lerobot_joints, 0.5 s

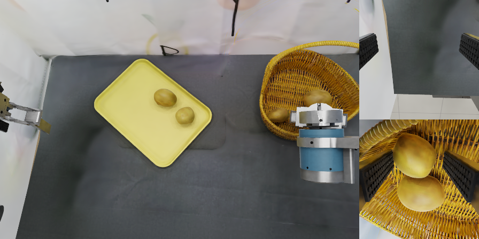R joints -2 92 -40 -79 -106 -68 96, 520 -275 34, 31 -32 -90, 13 95 -29, 58. L joints -122 -79 110 -116 -31 141 -38, 407 410 186, -2 2 -100, 3 -100 -2, 91. Camera 262 -3 768, 30 12 -95, 9 -99 -9
{"right_j1.pos": -2.0, "right_j2.pos": 92.5, "right_j3.pos": -40.3, "right_j4.pos": -79.0, "right_j5.pos": -105.9, "right_j6.pos": -67.9, "right_j7.pos": 96.3, "right_grip.pos": 62, "left_j1.pos": -122.5, "left_j2.pos": -79.0, "left_j3.pos": 109.7, "left_j4.pos": -115.9, "left_j5.pos": -31.0, "left_j6.pos": 141.4, "left_j7.pos": -37.6, "left_grip.pos": 98}

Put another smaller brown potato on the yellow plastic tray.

{"right_j1.pos": -2.2, "right_j2.pos": 92.6, "right_j3.pos": -40.3, "right_j4.pos": -78.8, "right_j5.pos": -106.0, "right_j6.pos": -67.9, "right_j7.pos": 96.3, "right_grip.pos": 1, "left_j1.pos": -122.5, "left_j2.pos": -79.0, "left_j3.pos": 109.7, "left_j4.pos": -115.9, "left_j5.pos": -31.0, "left_j6.pos": 141.4, "left_j7.pos": -37.6, "left_grip.pos": 98}
